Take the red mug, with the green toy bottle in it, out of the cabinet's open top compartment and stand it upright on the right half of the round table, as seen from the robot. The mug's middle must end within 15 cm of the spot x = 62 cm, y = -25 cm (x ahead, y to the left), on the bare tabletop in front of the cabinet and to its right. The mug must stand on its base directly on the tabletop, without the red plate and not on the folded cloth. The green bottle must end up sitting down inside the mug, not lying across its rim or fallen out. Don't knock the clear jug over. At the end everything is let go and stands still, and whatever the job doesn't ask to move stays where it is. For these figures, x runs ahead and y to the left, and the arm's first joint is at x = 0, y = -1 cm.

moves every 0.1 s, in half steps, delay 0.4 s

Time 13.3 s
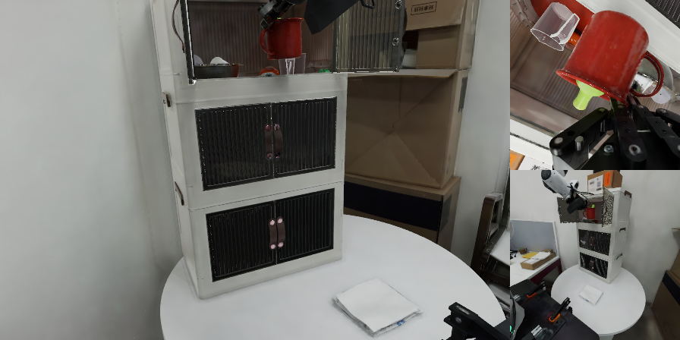C517 R507475443465539585428547448008e572423303

R528572446498492504493
R523558460500492504493
R519562474503492505493e471532429
R515566486504490507493e454542432
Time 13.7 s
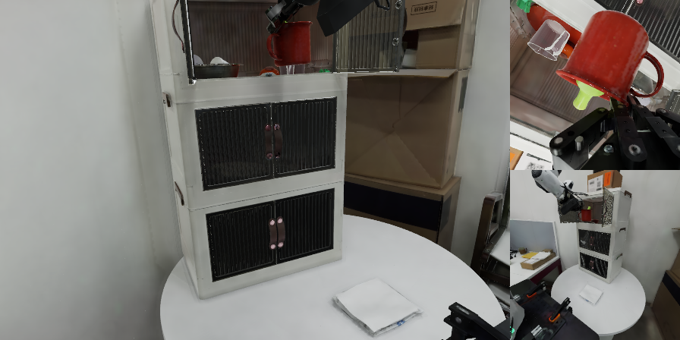C517 R510480433464543583429545446008e575422295

R515580493505488509493
R517566497504490507493
R518570503503492505493
R516570507504492507493e430562458
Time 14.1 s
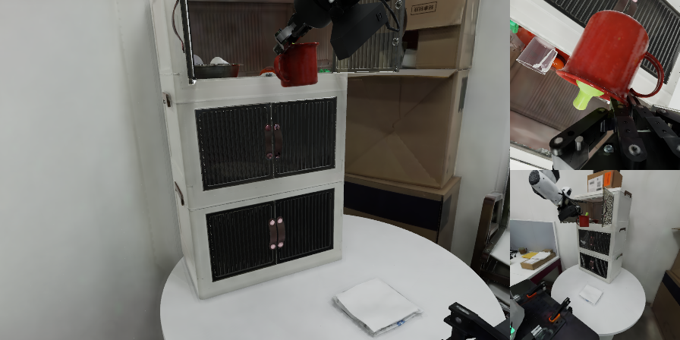C517 R512491428460544580432544442008e573425289

R512578509504490507493e421570464
R513564511504494507493
R518564510506494506493
R513564511507492507493
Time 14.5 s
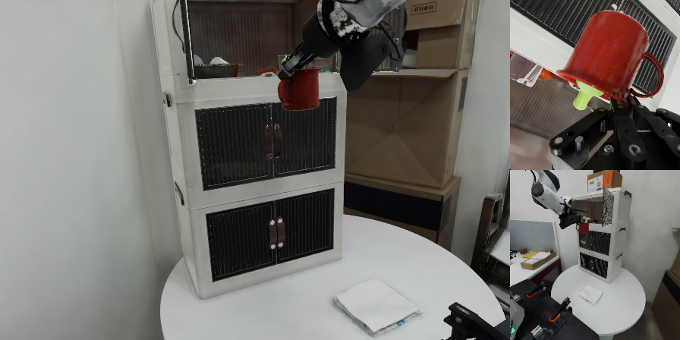C517 R513504426455544577436544437008e567430284

R513572511505490509493e428576486
R516556514507492507493e438570487
R520556518509492506493
R521558520509492506493
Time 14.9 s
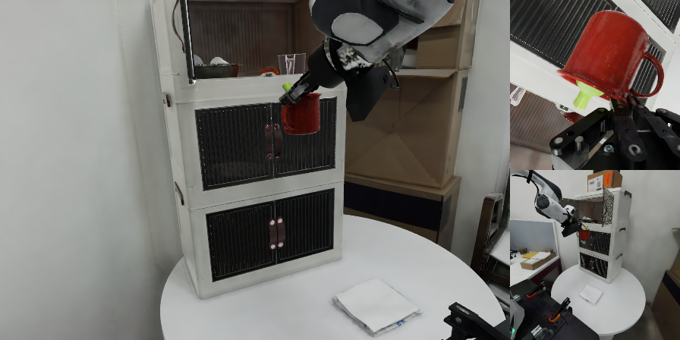C517 R514517426450545574439543434008e558437282

R522566521507490507493
R521548522509492506493e452552518
R527546525510490508493e455548530
R529544529511490507493
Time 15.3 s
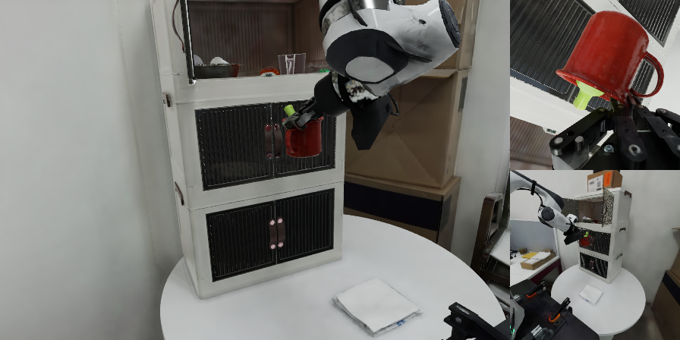C517 R515530426446545572442542430008e550445282

R535554530511488507493
R531538528511490507493
R537536534511492507493
R539534537511494507493
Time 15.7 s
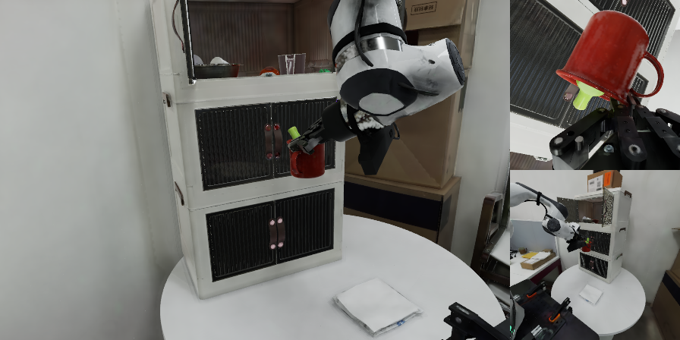C517 R519542428443545568445540427008e543452287

R543538539511494507493
R535526535511496507493e484516566
R541524540513496506493e487518574
R542522545514496508493
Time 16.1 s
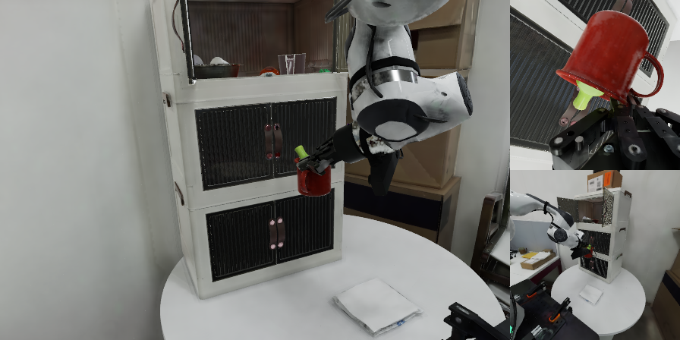C517 R524554430440546565448539424008e537458295

R547524551514496508493
R541514548514496508493
R546514552513496506493e496524582
R548516555515496505493e499526587
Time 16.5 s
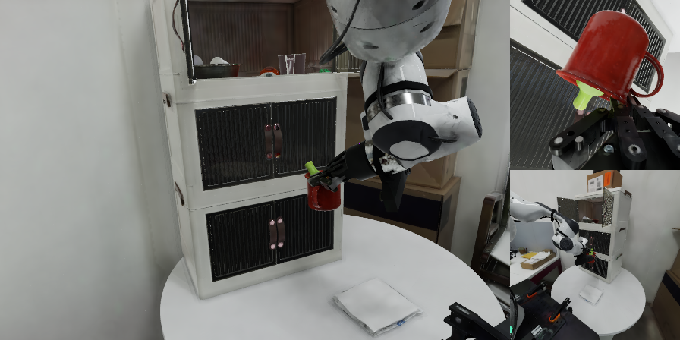C517 R531564433438547563450538423008e534463304

R553520556513496506493
R545510550513496506493
R549512552515494505493
R550516551514494503493
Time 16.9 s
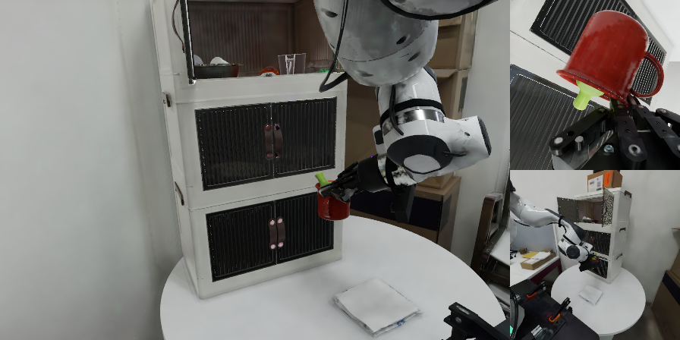C517 R538572437437547562450537422008e533468316

R556522553514492503493e520538593
R545514547514494503493e521526581
R549516550514492503493
R551516553512492504493
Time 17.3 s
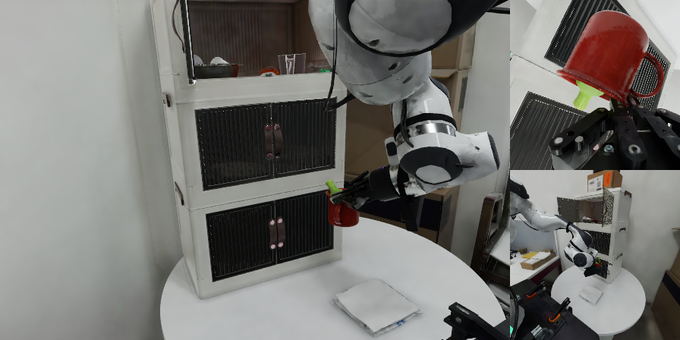C517 R546579442436546562450537421008e533473328

R557520554511492503493
R546514549513492502493
R548516548513492502493e535536572
R549520550513490502493e540538574
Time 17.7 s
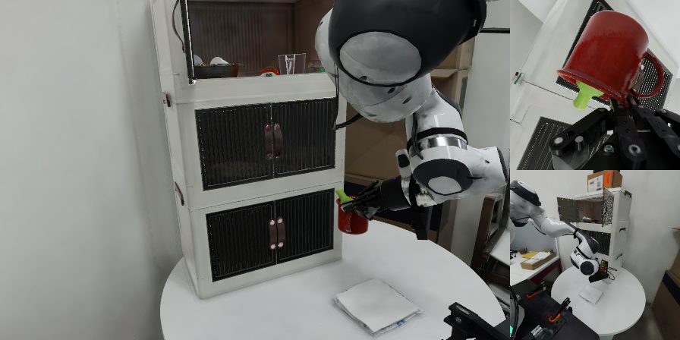C517 R554587446435545561451536421008e536480339

R556524553513490502493
R546512549513492502493
R550514551513492502493
R550518551513490502493
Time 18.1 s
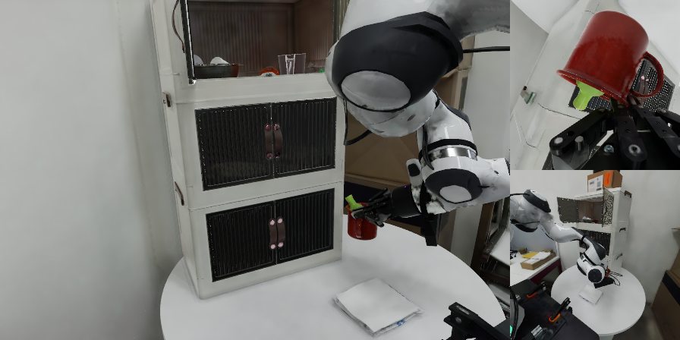C517 R563595451434546560452535420008e540487349

R556524553513488502493e563538572
R545516547513490502493e559524565
R545520547513490502493
R545524550513492502493
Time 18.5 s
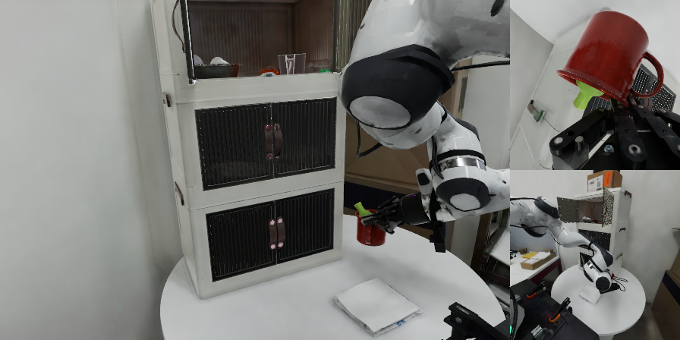C517 R571602456433546559452535419008e546494358

R537520545513490502493
R525532536514490501493e559528546
R515536528514492501493e556522541
R507532526514494501493
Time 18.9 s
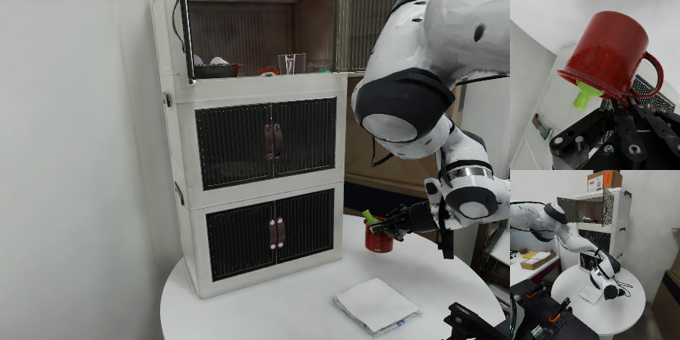C517 R579611460432546558454534418008e553500366

R505516527514496501493
R505510527512496497493
R505506527512496497493e523506514
R505504527512498497493e519506512
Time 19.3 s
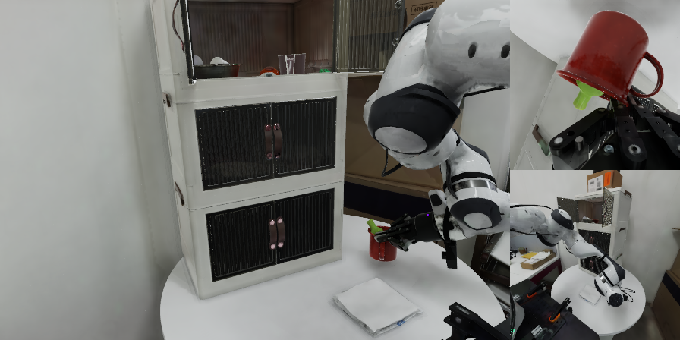C517 R582620461430545556455534417008e560506371

R507500526512498497493
R508496525511498495493
R510496524511500495493
R508502521511500495493
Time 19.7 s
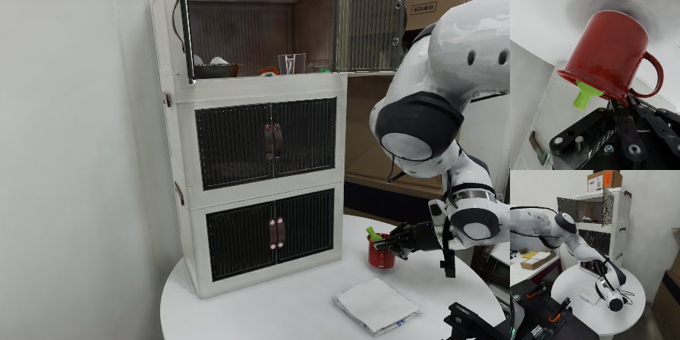C517 R581625462429544556455533417008e563509373

R510508520511500495493
R510508517511500495493
R510508517509500495493
R511506514509500495493
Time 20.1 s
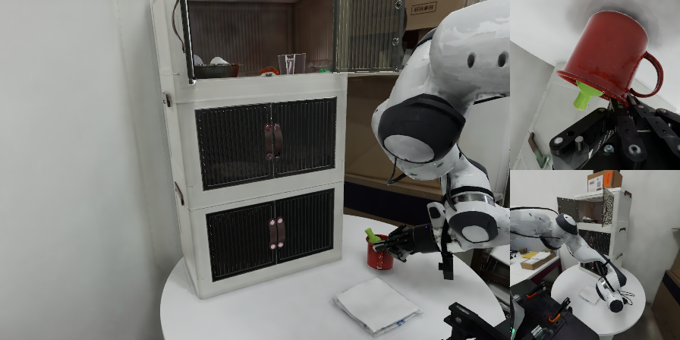C517 R581626463429543556456534417008e565510374

R511506514509500495493
R511506514509500495493
R511506514507500496493
R511506514507502496493
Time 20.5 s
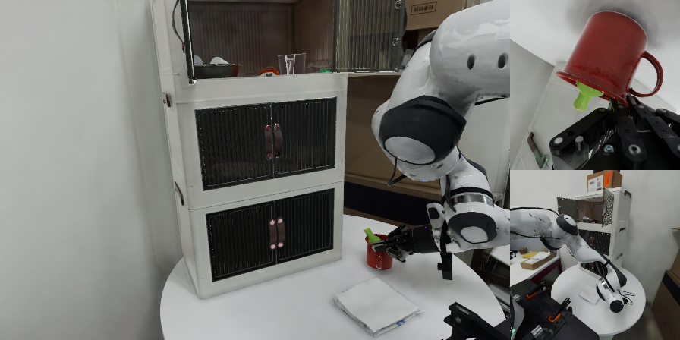C517 R581626463429543556456535417008e565510374

R511506514507502496493
R511506514507502496493
R511504514507502496493
R511504514507502496493
R511504514507502496493
R511504514507502496493
R511504514507502496493
R511504514507502496514
R511504514507502496514
R511504514507502496513
R509496515508502498505
R510494513508500498500
R510494508505500497500
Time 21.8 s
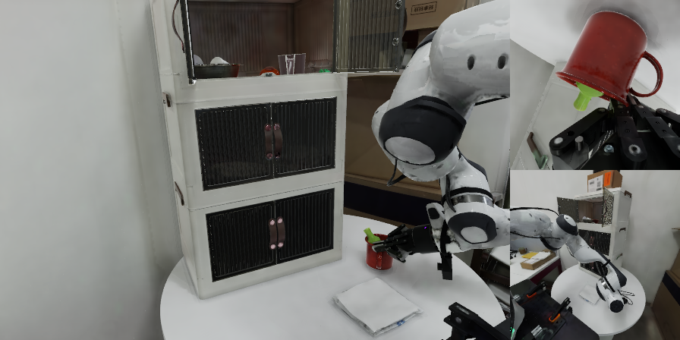C517 R581628463429544556457535417016e565511374

R509494506
R507494503
R501494502
R498494501
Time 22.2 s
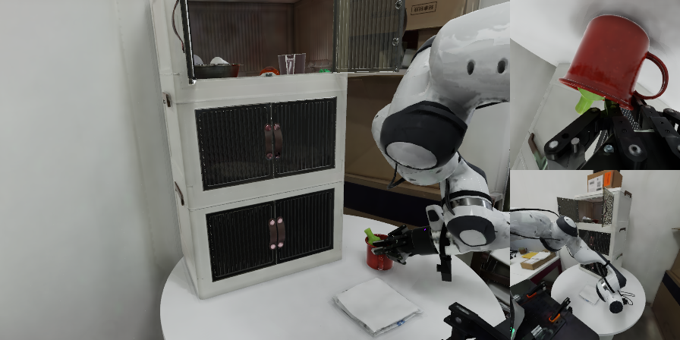C517 R582628464430542557456537418021e565512374

R496494500
R500470488
R501444476
R524422459502498499531
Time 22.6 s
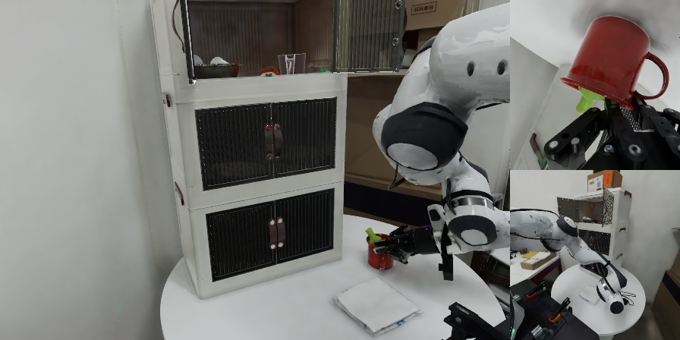C517 R583628465430543558456538419021e565512374

R541402444501498502531
R561392432501498502540
R573390425499498503540
R549414435498498504540
R519442451498496504537
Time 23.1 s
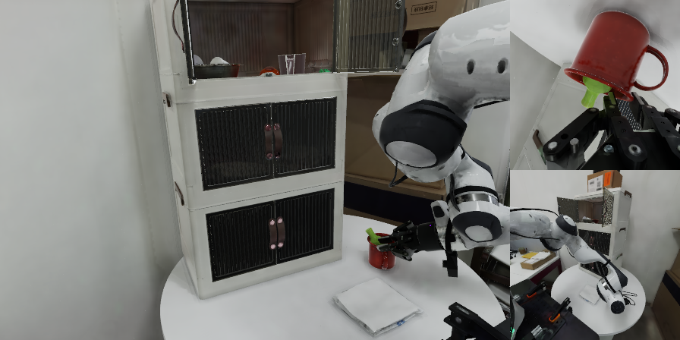C517 R587622463431543558456539419033e564510374

R488464465499496506528
R474476473499494506520
R475478478499494506511
R476480480499496506500
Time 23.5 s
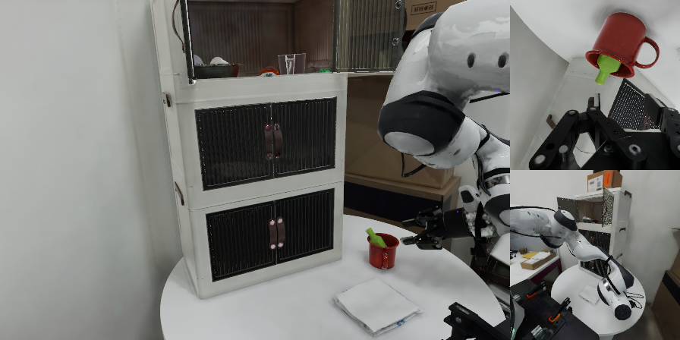C517 R600612457432544559456540420068e564506374

R482480483
R489484490
R494490494
hold
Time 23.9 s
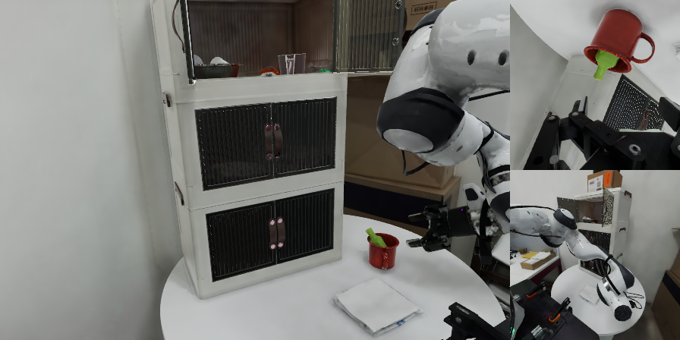C517 R598610455431543558456539419087e563504374

hold
R501504502
R504506502
R504504502
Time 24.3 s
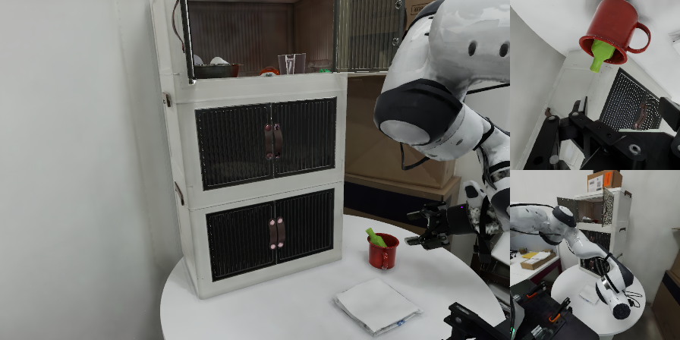C517 R596608454430542558455537419087e562502374

R504504502
R504504502
R504504502
R504504502
R504504502
R502504503
R502504503
R502504503
R499504503
R501504502
hold
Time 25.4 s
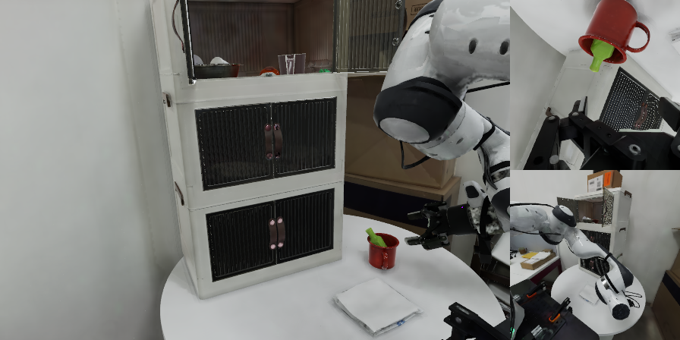C517 R596608454430542558455537419087e563502374

hold
hold
hold
hold
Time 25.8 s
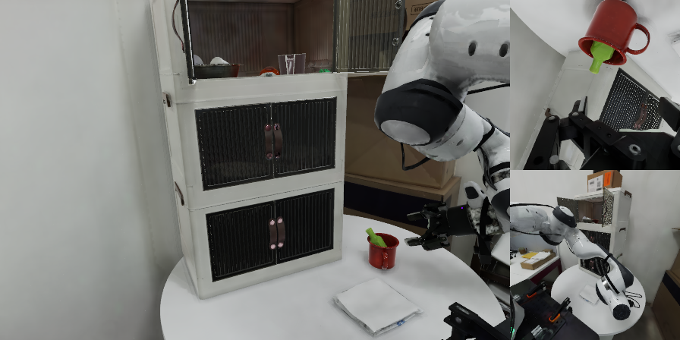C517 R596609454430542557456537418087e563502374

done
